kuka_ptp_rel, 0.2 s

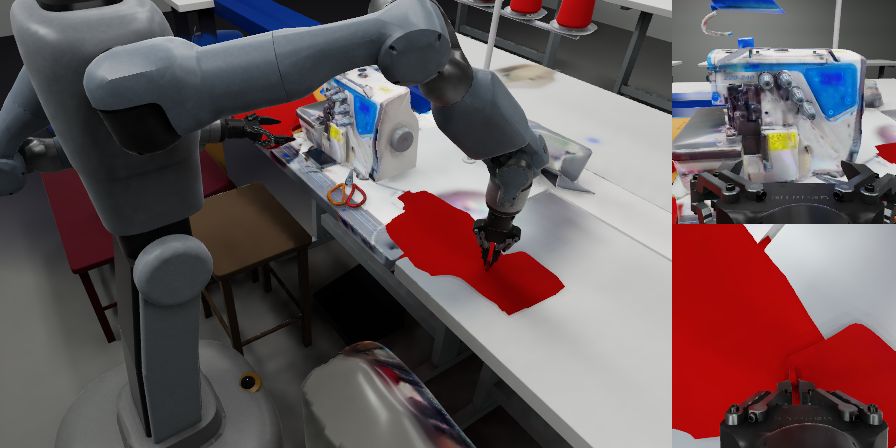R joints 45 63 -135 60 104 -26 -32, 598 -349 16, 11 9 -99, 63 -78 0, 9. L joints 99 -82 -36 -129 -9 13 6, 419 220 134, 96 -11 -25, -12 -99 -1, 103. Camera -109 -857 751, 42 67 -61, 85 -53 0

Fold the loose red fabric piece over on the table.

R: PTP_REL {A1 2.72, A2 -2.89, A3 -0.01, A4 4.01, A5 0.48, A6 2.67, A7 2.48}
R: GRIP(0.0)
